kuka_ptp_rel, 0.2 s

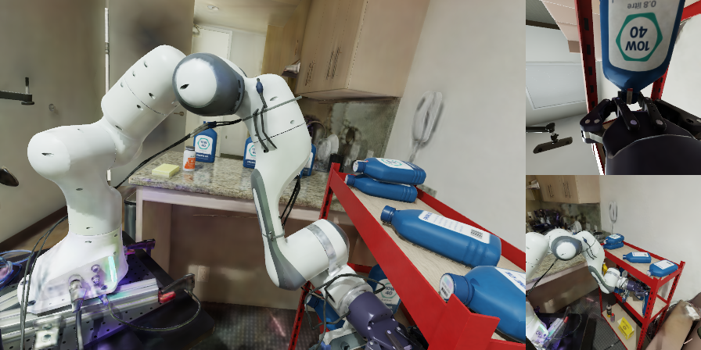R joints -59 43 2 -106 -121 107 152, 223 -719 -20, -40 -92 -2, 92 -40 -1, 37. Camera -196 -661 342, 75 61 -27, 66 -74 15

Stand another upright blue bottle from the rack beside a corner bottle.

PTP_REL {A1 -0.11, A2 -5.28, A3 0.13, A4 -5.64, A5 1.57, A6 2.44, A7 -0.03}
GRIP(0.3)
